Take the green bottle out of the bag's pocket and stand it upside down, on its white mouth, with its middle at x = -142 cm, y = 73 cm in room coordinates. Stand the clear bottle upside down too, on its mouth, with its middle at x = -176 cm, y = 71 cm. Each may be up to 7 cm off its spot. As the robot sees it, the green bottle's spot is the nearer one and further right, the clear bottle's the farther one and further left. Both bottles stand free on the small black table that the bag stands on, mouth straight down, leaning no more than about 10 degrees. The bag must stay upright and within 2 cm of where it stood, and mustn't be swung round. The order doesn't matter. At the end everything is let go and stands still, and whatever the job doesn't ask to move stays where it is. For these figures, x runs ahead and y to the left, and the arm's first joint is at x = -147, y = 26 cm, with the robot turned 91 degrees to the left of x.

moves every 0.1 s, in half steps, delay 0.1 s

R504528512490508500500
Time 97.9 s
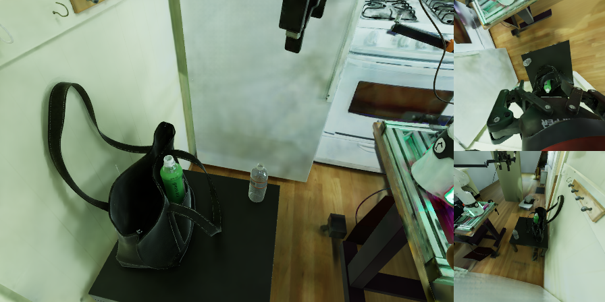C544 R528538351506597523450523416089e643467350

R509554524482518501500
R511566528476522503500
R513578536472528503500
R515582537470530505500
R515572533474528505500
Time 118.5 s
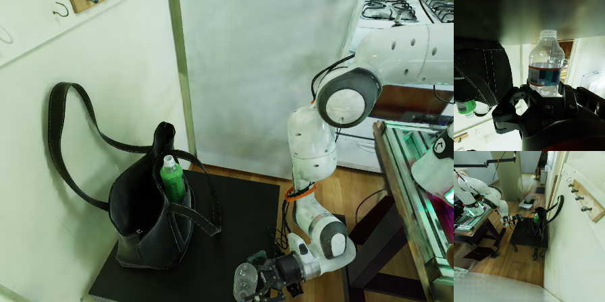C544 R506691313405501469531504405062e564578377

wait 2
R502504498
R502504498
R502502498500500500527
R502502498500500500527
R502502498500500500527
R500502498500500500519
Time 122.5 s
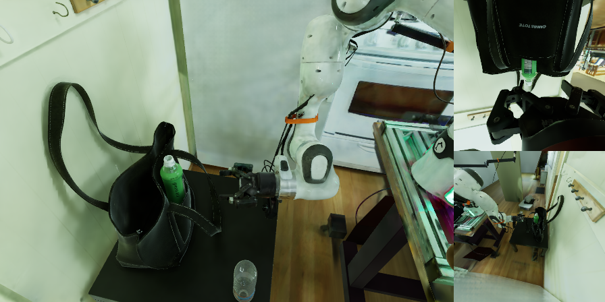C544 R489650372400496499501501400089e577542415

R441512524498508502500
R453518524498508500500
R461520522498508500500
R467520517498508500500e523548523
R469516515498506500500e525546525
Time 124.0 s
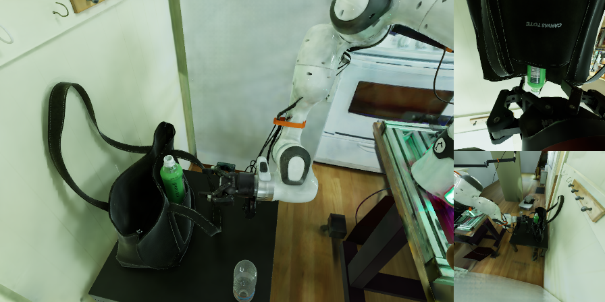C544 R475653376400496505495501400089e580551418

R498500506
hold
hold
R500500496
R500498496
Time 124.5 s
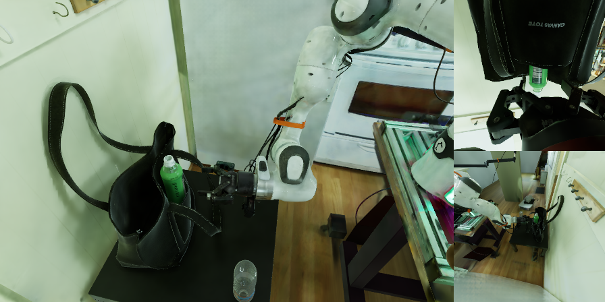C544 R475653377400495505495500400089e582553420

R500498496
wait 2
R470500497
R440500496
R430500497
R418502499
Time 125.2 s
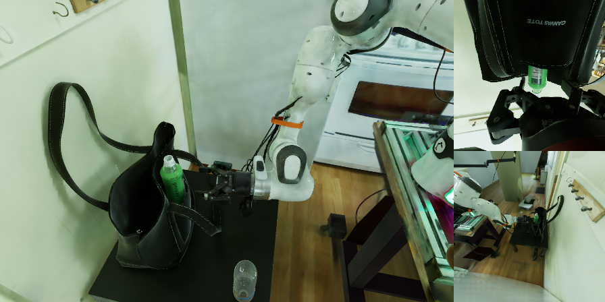C544 R471652377400495504496501400089e581553419

R418506501
R426510505494504498500e477524473
R434512507494504498500e481526477
R444512508494504498500
R454514510494504498500
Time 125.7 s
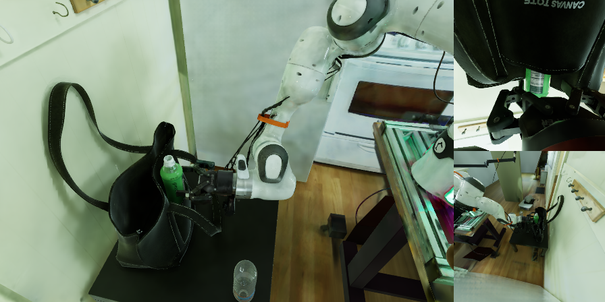C544 R458651376400494503497503400089e578555415

R462514507494504498500
R466512505494504498500
R470510503494504498500
R472510503494504498500
R484508503494504498500
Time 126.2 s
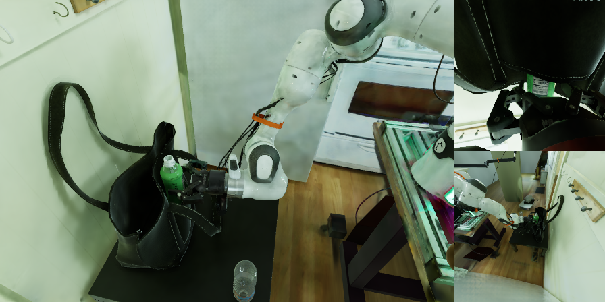C544 R453652377400494503497503400089e576558413

R496506502492504498500
R500506502492504498500
R502506502494504498460
R500504502494504498460
R500504504494504498460
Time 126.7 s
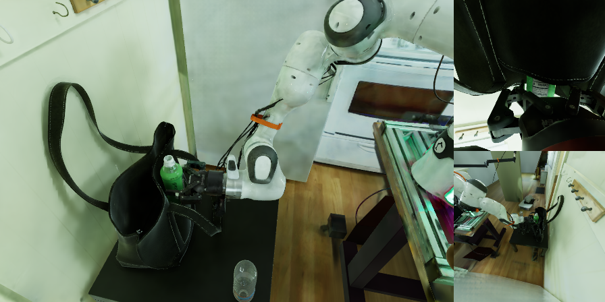C544 R452652377400494503497503400081e576558412

R500502504494504498460
R500502504494504498460
R500502502494504498460
R502502500496502498460
R502502498498500498460
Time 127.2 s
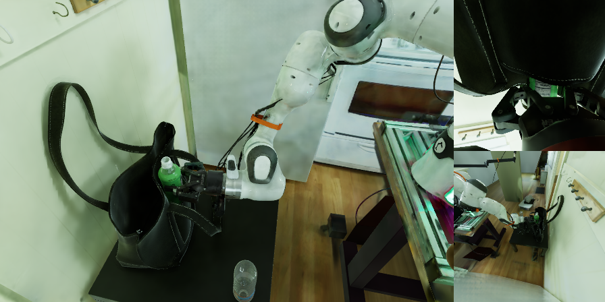C544 R452652377400495505495501400063e576558412

R504502496
R504502496
R504502496
R504502496
R504502496
R504502498
R504502498
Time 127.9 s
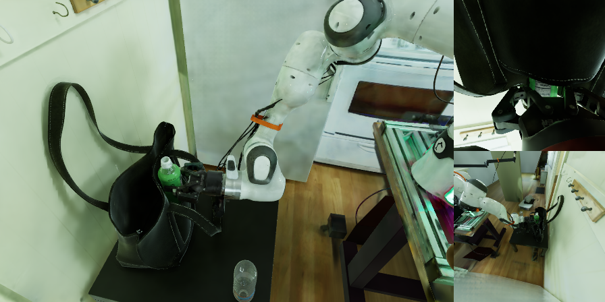C544 R451652377400495506495500400063e576558412

hold
hold
hold
hold
hold
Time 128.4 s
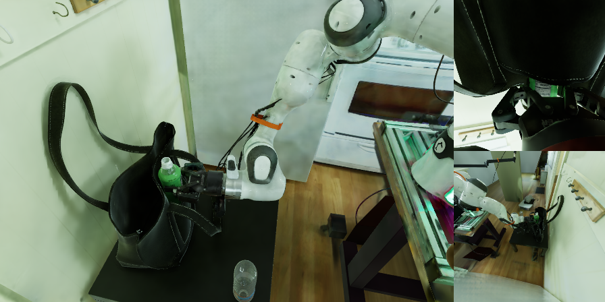C544 R452652377400495505495500400063e575557412

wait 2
R500486502
R500470502
R500430502
R498388504
R494350506e544410550
R494326506e554402556
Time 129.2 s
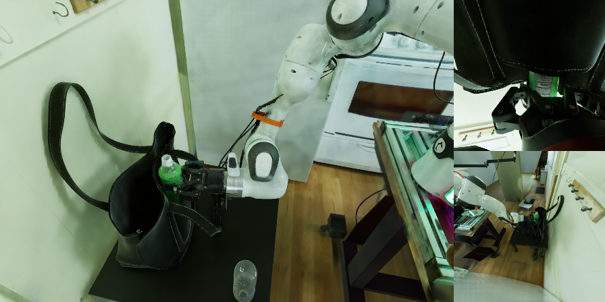C544 R452647376400497505495498400063e576552413

R510334510
R527348515
R555382522520500501490
R573408527534502501490e570418543
R569432525536502501490e561438536
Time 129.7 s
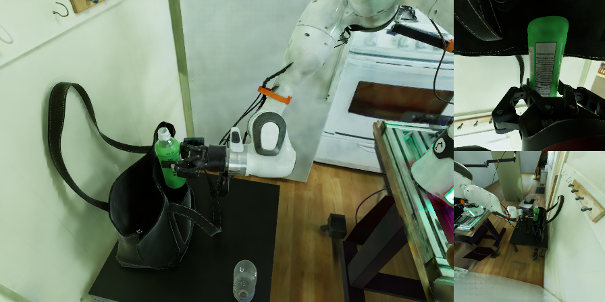C544 R456625377400497505495501400063e584537421

R573442529536502503490
R577446531538502507490
R581448531540502508490
R559450524532500511490
R561454524534498511490
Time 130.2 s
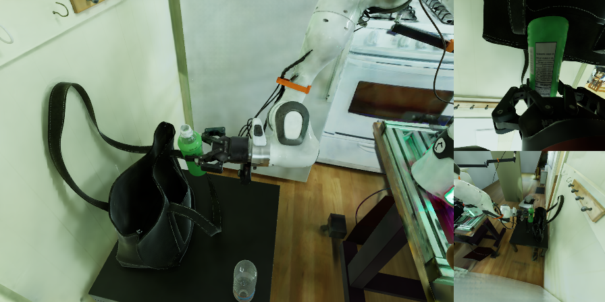C544 R471624382400501506494521402063e593528425

R565456521538496511490
R571460523540494510490
R573474525542490508490
R573486525542486508490
R565492521542484508490
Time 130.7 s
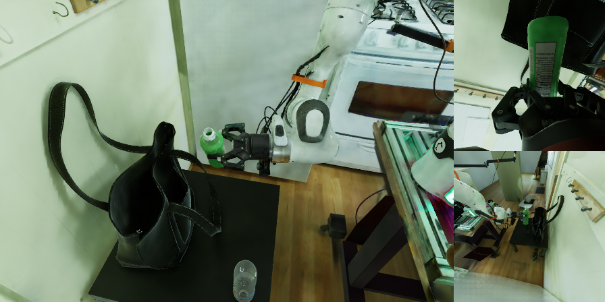C544 R486626387400502504497540409063e598523427

R559504518540482508490
R551514514538480511490
R548522510538478511490
R526508503528482511490
R522514501528480511490
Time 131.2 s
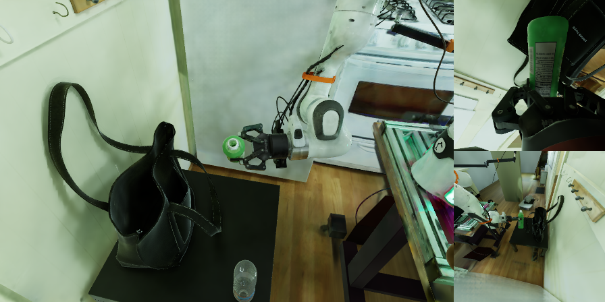C544 R501635392400505496506559419063e600522428

R520522497531478513490
R526534499535474513490
R514524499527480513490
R496508494557484520490
R479494487589488527490
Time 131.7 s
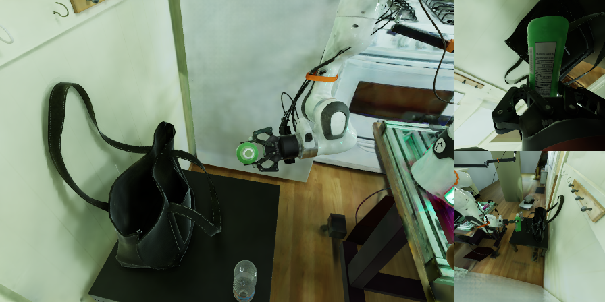C544 R510643395401508487515571432063e600523428

R473486481617486531490
R471484479631486533490
R473484483637488533490
R473482487639490533490
R476482491639492533490
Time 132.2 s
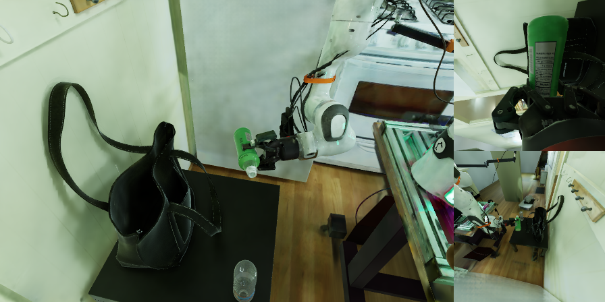C544 R510644394401506485507600497063e595523425

R476480491639492533490
R476480491639490531490
R478480489639490531490
R496502494609486526490
R516524497577482519490
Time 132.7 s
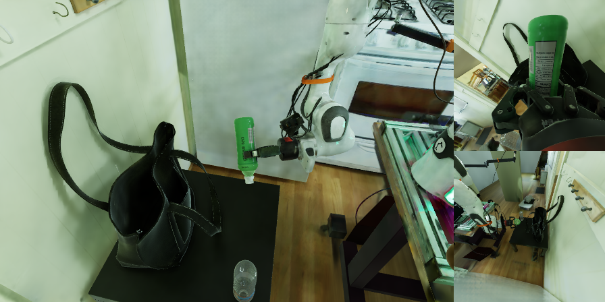C544 R510644395401506484492567574063e589522421

R534546503553478514490
R526536497531480513490
R524550491527480513490
R521564485527478515490
R521576481529476515490
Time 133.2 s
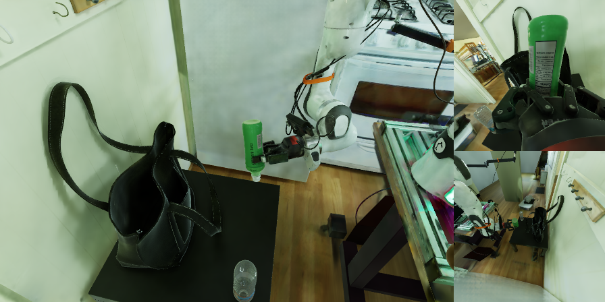C544 R517651399403510479484539591063e587525420

R515590479531478519490
R509598476533480521490
R503602472533482521490
R495606468533484523490
R491608466533486523490
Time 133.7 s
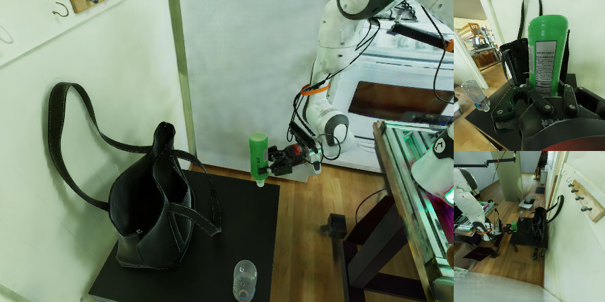C544 R522666401404512474476518595063e585537421

R487604466531486523490
R487582468521488521490
R485570471511490518490
R485560473505492516490
R487554472501494514490
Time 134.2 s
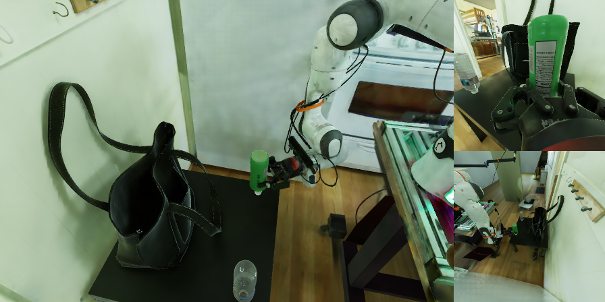C544 R522681400405512472472502596063e583553421

R487546472498494512490
R489540470498494512490
R489534470498494512490
R489530470498494512490
R489526470496494512490
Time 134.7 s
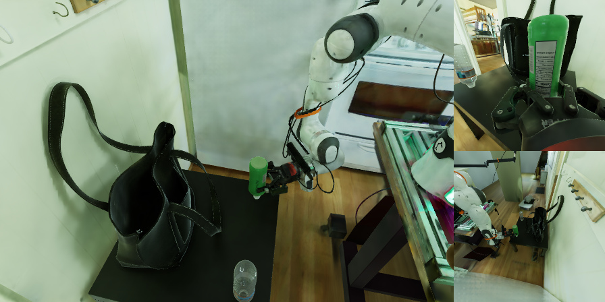C544 R522688400405512471471500596063e584560420

R491526470496496510490
R491524470496496510490
R491518470496496510490
R491514470496496510490
R491508470496496510490
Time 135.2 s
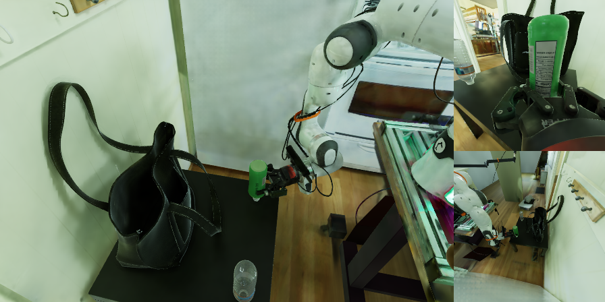C544 R522692400405511471471499596063e584564419

R491506470496496510490
R491504470496496510490
R491504470496496510490
R491504472496496508490
R493504478496496508490
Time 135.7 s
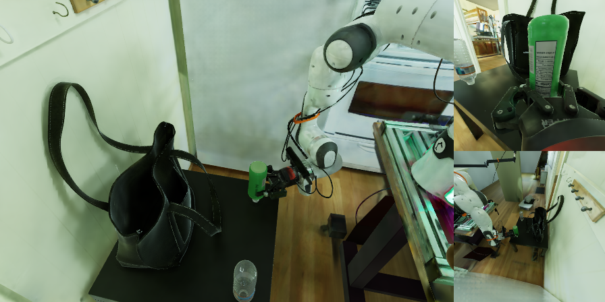C544 R522692399405509470470500595063e584566419

R496500488
hold
R500496506
R500494510
R500494508
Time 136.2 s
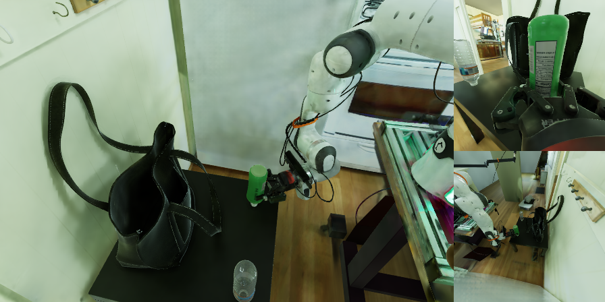C544 R521693396405506468468500595063e585569419

R502496504
hold
R500498496
R500498496
R500498496
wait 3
R502504498498500496490
R502506498496500496490
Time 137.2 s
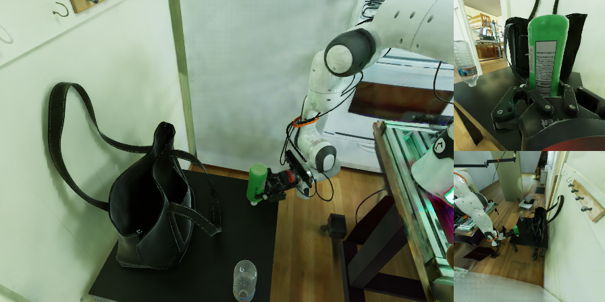C544 R521693397405505469469500595063e586569419

R500510500496500496490
R498514500496500496490
R498518502496500496490
R498522502496500496490
R498526502496500496490
R498530502
R496532502
R496534504
R494536504
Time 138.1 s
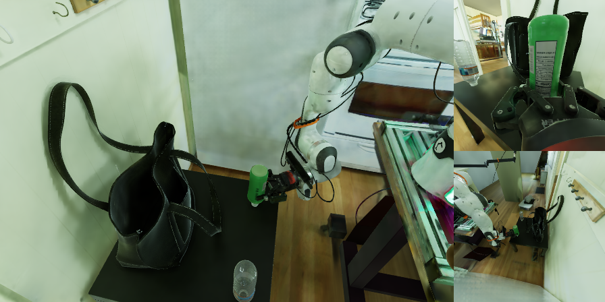C544 R522694396405506469469501595063e586570419

R494536506
R494536506
R494536506
R494538506
R500500500500500500490
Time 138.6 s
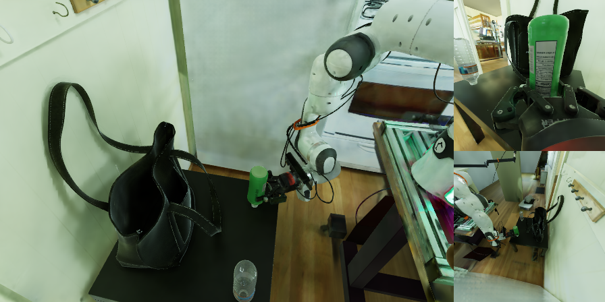C544 R521695396405506469469501595063e586572419

hold
hold
hold
R500502500500500500526
R500502500500500500526
R500502500500500500526
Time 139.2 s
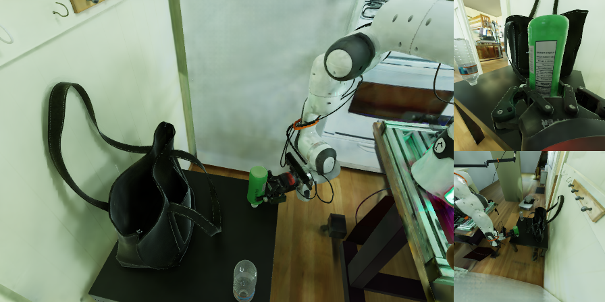C544 R521695396405505469469501595067e586572419

R500502500500500500519
R500502500500500500510
hold
hold
hold
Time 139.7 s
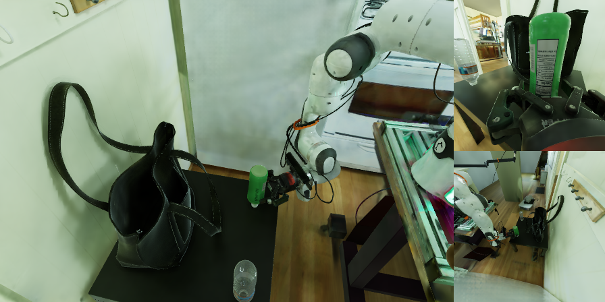C544 R521695396405505469469501595089e586572419

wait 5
R518496507
R539490513
R557478520
R563468520
R559460520
R545458518
R541442518
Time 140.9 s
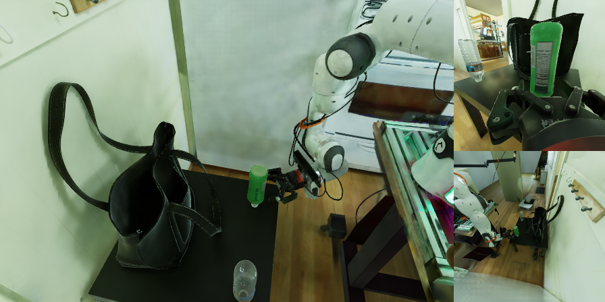C544 R530694398405506469469501595089e588570420

R541424516
R531434513
R520448509
R510462506
R504474502
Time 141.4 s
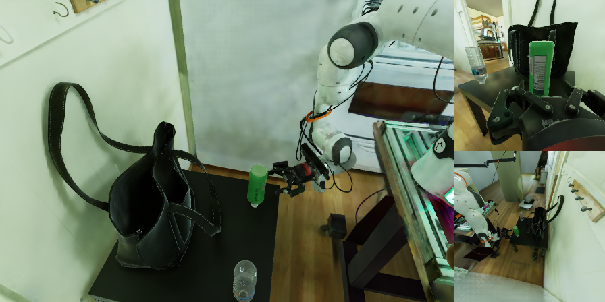C544 R535687401405506469469501595089e589564423

R504480500
R504484502
R502488506
R500494506
R498498504
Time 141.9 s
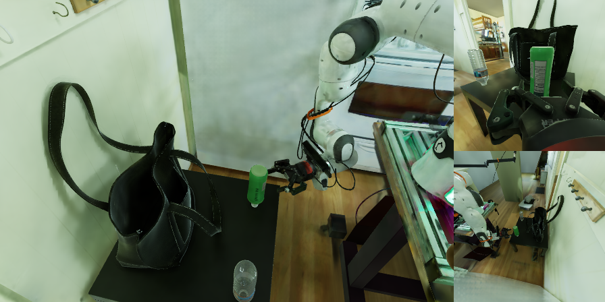C544 R536685401405506469469501595089e589562424

hold
R496502496
R496502496
R498504498
R500504500
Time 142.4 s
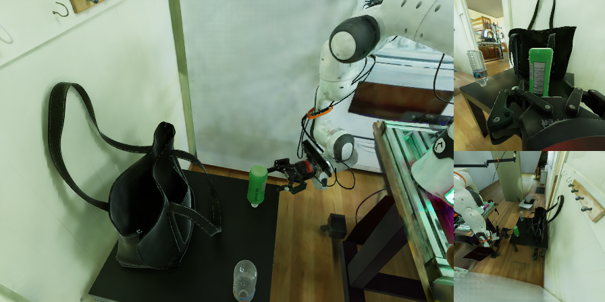C544 R536684401405505469469501595089e590561424

R500504500
R500504500
R500504500
R500504500
R500504500
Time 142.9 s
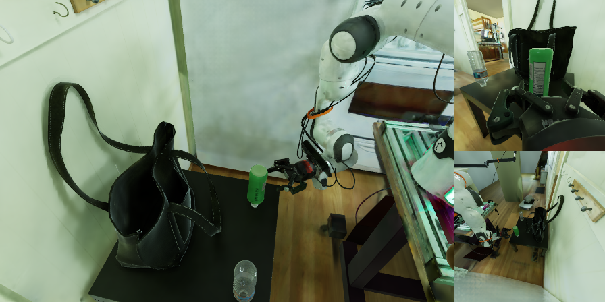C544 R536684401405505469469501595089e590561424

R500504500
R500504500
R500504500
R500504500
R500504500
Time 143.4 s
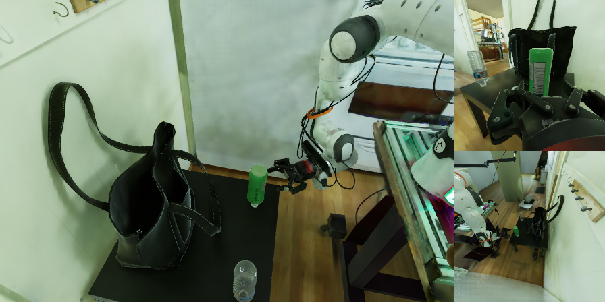C544 R536684401405505469469501595089e590561424

R500504500
R500504500
R500504500
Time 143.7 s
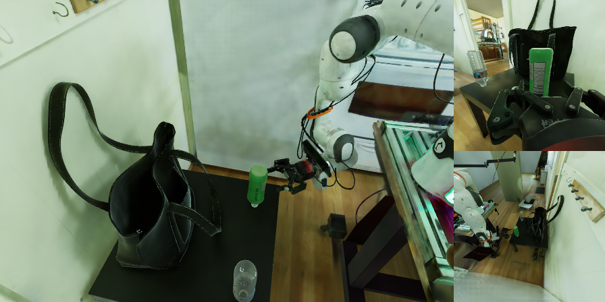C544 R536684401405505469469501595089e590561424

R500504500
R500504500
done
